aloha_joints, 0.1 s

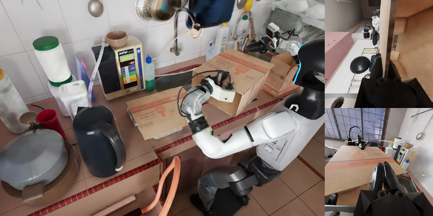R joints -45 -69 0 -5 72 34 56, 285 -92 350, 30 95 -3, 95 -29 14, 0. L joints -35 54 4 1 -29 -55 -69, 240 91 317, 15 -99 2, -1 -2 -100, 2. Camera -125 648 747, 58 -43 -69, -59 -81 0
[-0.609, 0.943, 0.077, 0.017, -0.509, -0.958, -1.200, 0.03, -0.791, -1.210, 0.007, -0.094, 1.260, 0.599, 0.972, 0.00]

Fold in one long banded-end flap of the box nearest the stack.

[-0.609, 0.943, 0.078, 0.017, -0.506, -0.959, -1.200, 0.00, -0.566, -1.112, 0.000, -0.225, 1.174, 0.464, 0.914, 0.00]
